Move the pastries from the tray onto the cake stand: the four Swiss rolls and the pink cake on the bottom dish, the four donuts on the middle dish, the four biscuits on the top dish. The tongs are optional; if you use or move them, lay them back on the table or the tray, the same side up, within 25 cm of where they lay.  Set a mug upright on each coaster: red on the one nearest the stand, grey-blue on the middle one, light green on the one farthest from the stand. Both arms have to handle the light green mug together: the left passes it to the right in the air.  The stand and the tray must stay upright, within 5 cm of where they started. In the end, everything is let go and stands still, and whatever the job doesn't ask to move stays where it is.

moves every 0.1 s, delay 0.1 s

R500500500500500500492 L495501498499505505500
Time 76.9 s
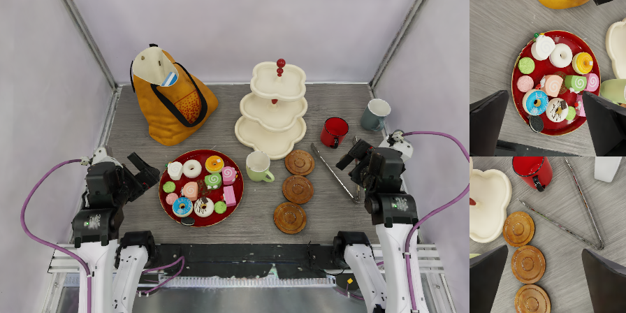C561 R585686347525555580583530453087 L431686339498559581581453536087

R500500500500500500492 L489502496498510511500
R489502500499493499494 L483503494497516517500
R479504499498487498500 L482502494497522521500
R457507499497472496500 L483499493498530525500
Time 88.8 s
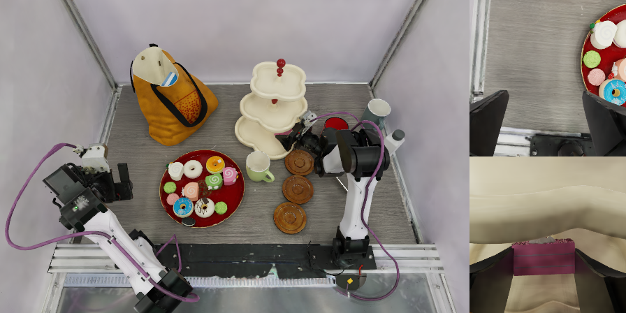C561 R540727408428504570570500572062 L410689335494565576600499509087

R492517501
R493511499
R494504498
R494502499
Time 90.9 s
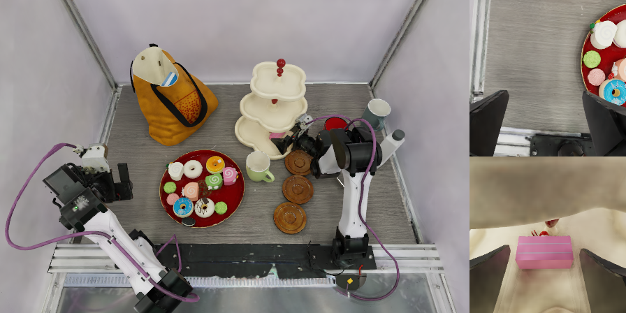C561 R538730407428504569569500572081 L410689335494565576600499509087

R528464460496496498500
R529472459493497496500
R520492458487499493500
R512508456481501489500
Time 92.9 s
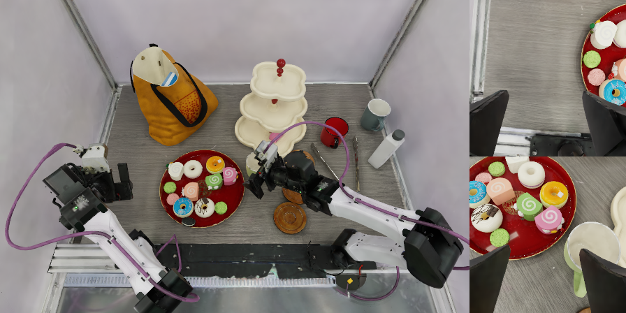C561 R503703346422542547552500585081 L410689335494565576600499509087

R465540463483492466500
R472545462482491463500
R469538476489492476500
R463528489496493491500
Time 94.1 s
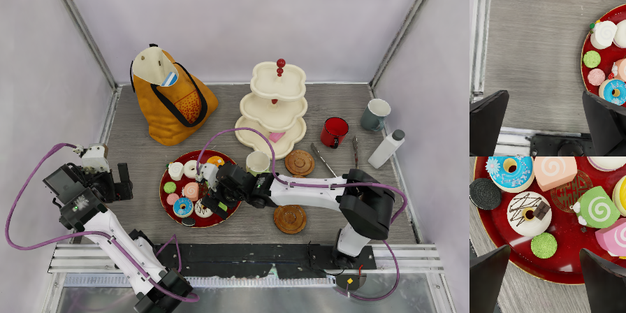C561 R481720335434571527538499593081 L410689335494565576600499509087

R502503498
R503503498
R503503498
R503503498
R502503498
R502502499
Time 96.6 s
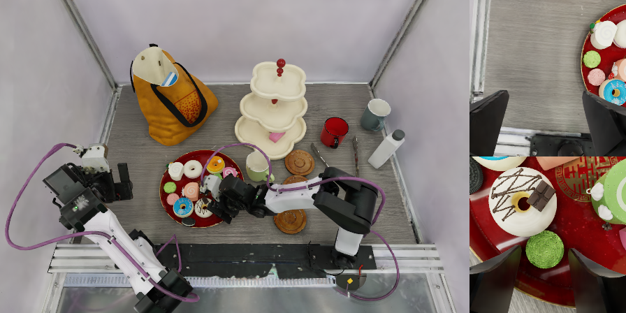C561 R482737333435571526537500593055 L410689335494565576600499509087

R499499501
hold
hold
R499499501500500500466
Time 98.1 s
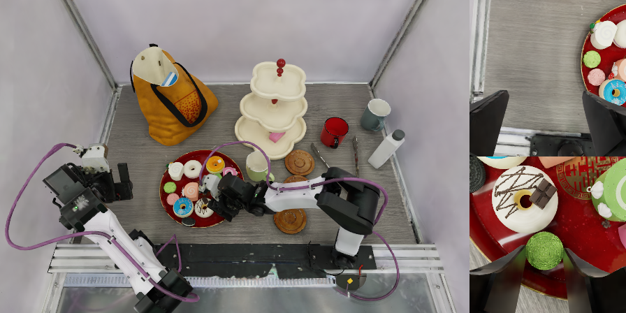C561 R483733332437574525537500593042 L410689335494565576600499509087

R517447506499504497490
R522444515499507498490
R529442532500513501490
R534440548502518503490
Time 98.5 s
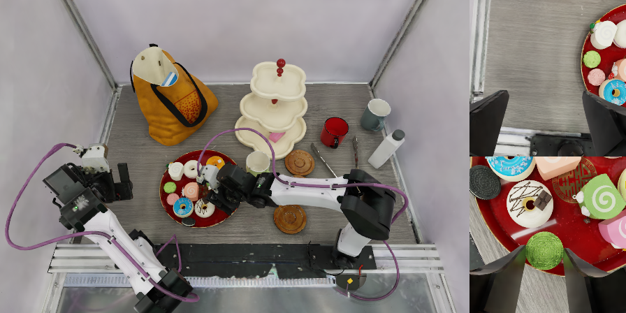C561 R485717336438574527540500592042 L410689335494565576600499509087

R539439556502521504490
R539438557502523504490
R539437555502523503490
R539437553502524503490
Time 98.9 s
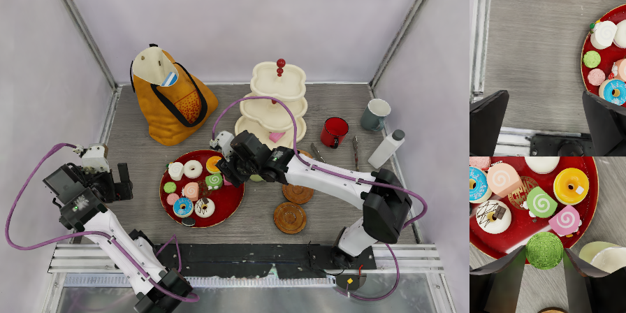C561 R494700355442570542559499581042 L410689335494565576600499509087

R541438551501526501490
R542441549500527499490
R538448549499525498490
R535459548497522497490
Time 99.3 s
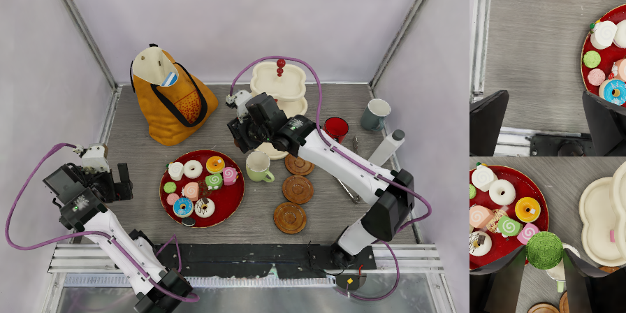C561 R503676373450563559576499565042 L410689335494565576600499509087

R533468552498518498490
R532471555500514500490
R532473560504511503490
R531474563507508504490
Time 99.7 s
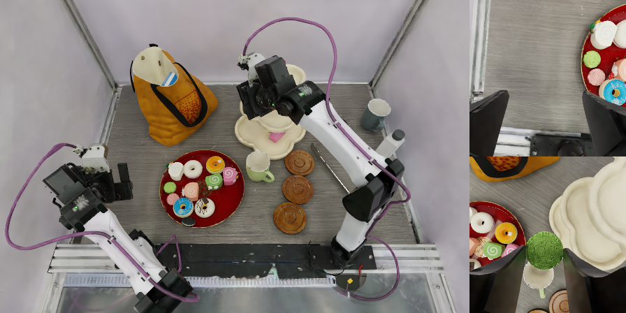C561 R511664392460561569586499550042 L410689335494565576600499509087

R528480556507505504490
R524484550507503504490
R519491535505502503490
R516493526504502502490
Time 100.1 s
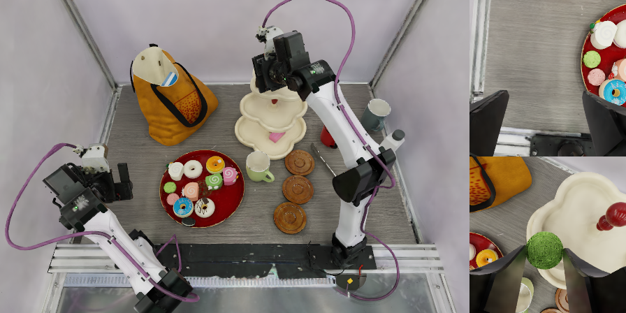C561 R520660409465556575590500543042 L410689335494565576600499509087

R509493515504501501490
R503491509504500501490
R501491505504499501490
R500491505504499501490
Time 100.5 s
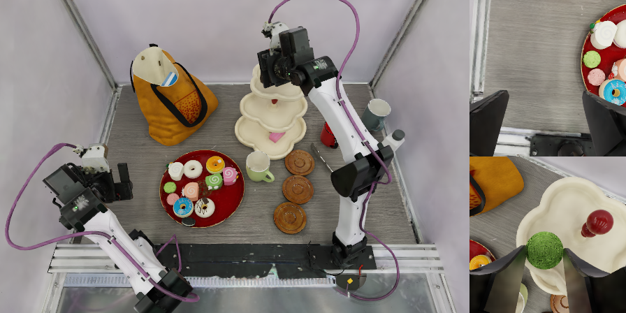C561 R522660412466555576591500541042 L410689335494565576600499509087

R500491505504499501490
R501491505504499501490
R500492504503499501490
R501493504
R501495503
hold
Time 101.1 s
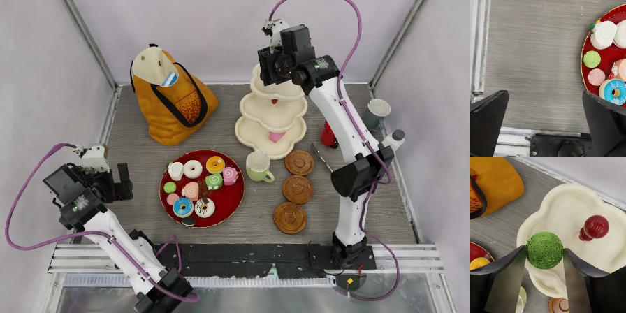C561 R522658413465553577591499542042 L410689335494565576600499509087

R500504500
R499505500
R500504499
R500504499
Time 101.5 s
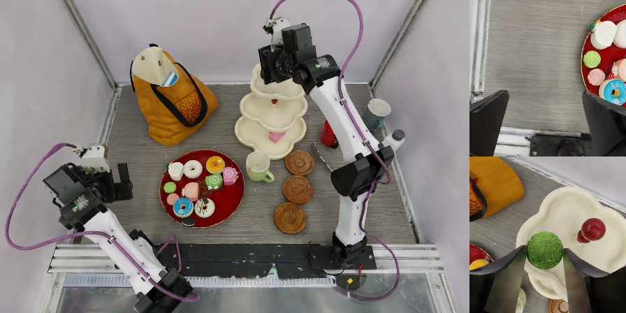C561 R522658413464552577591499542042 L410689335494565576600499509087

R500503499
R500502499
R500503499
R500502499
R500502499
R498509505500500501490
R496516511501500501490
R494523515
R494523518
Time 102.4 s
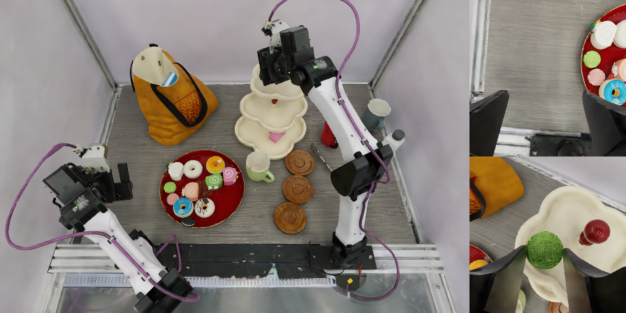C561 R521663415464554577591499542042 L410689335494565576600499509087

R494517518503501502490
R494517518504501502490
R496519512502501501490
R498519509500501500490
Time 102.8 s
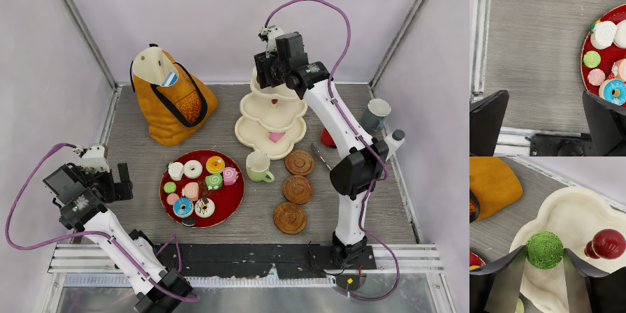C561 R519669419464552577591499542042 L410689335494565576600499509087

R500511506
R500506505
R501505503
R501505503
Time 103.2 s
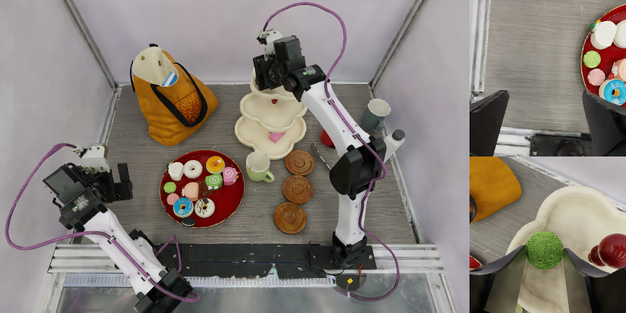C561 R519670419464552577591499542042 L410689335494565576600499509087

R501505502
R501505502
R502505502
R502504501
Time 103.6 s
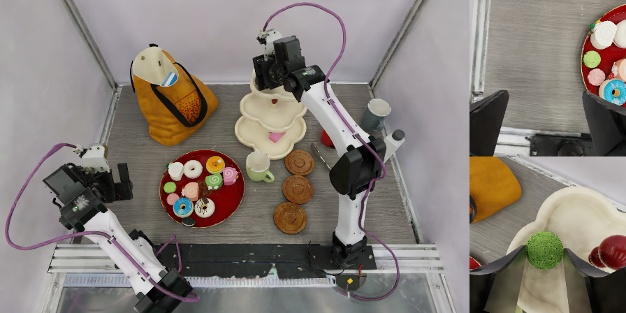C561 R519671420464552577591499542042 L410689335494565576600499509087

R501502501
hold
hold
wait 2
R500500500500500500514
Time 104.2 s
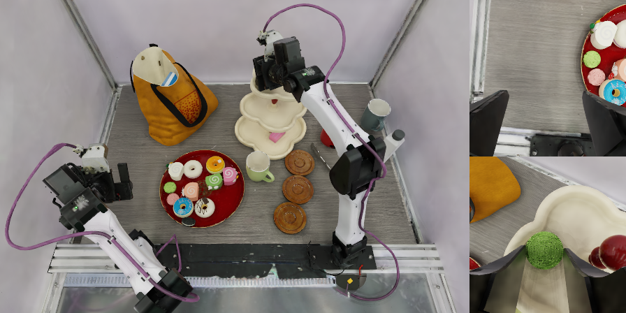C561 R519672420464552577591499542042 L410689335494565576600499509087

R500499500500500500512
R500499500500500500511
hold
R500498499
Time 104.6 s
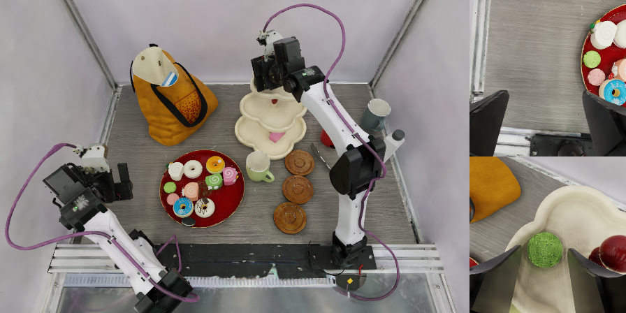C561 R519672420464552577591499542053 L410689335494565576600499509087

R500496498
R502489494
R504483490498500500500
R509473480497500499500
R513463472496500499500
R507467465497495499500
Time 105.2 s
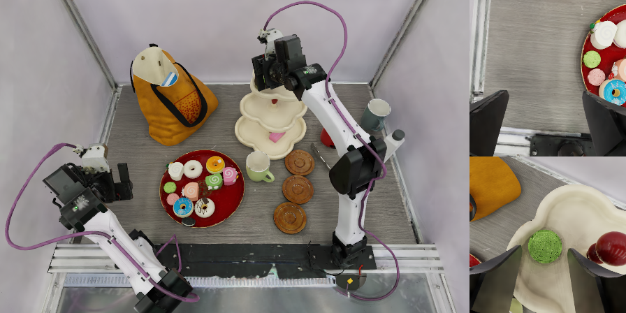C561 R520669419465553577591499542053 L410689335494565576600499509087

R500472459497490499500
R488483439495479497500
R477487420493468496500
R471498405491461493500
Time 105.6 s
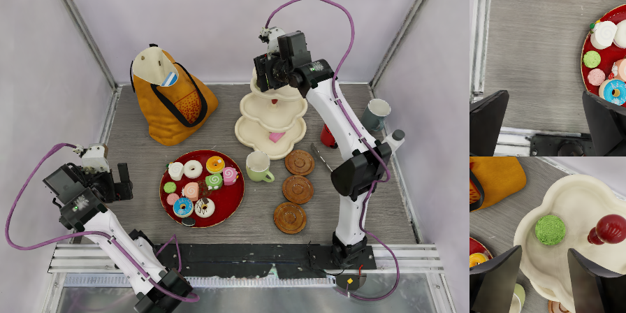C561 R520666409459559570586500551053 L410689335494565576600499509087

R466507398489458492500
R466522410489460489500
R468533424489463487500
R466547441491464484500
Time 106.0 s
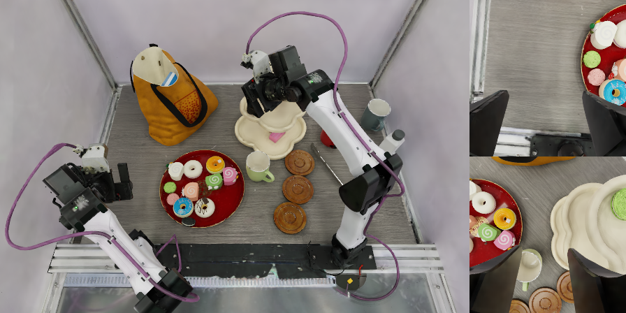C561 R508670385443569545562500578053 L410689335494565576600499509087

R464558450493463483500
R459571458495463482500
R458582462496463481500
R461581466498466484500
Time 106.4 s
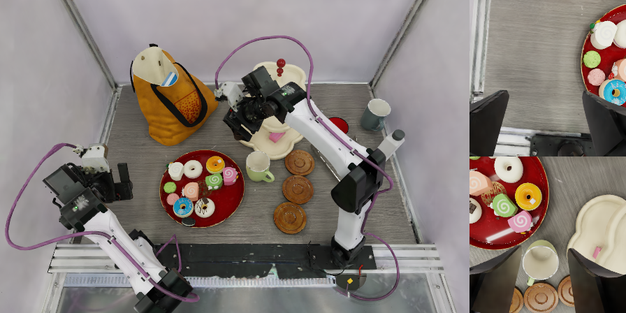C561 R497689373445580522533496594053 L410689335494565576600499509087

R463572471500469488500
R469559481501479495500
R472549490502487500500
R488540488498494499500
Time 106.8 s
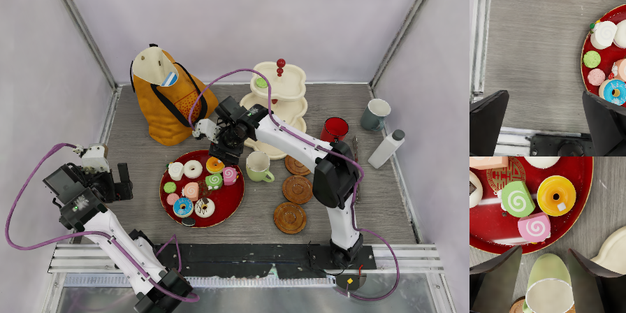C561 R487712366451587508510496599053 L410689335494565576600499509087

R500533485495497497500
R503519485495498497500
R502510487496498498500
R500504489497498499500
